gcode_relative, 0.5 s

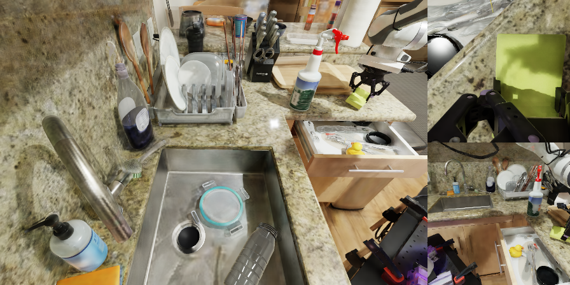R 551 -386 190, -3 17 -98, 98 18 0, 57. Camera 281 604 673, 58 -43 -69, -58 -81 1

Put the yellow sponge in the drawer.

G91 G1 X-57.3 Y64.0 Z13.0 A-1.1 B-0.2 C-15.3 S16.8
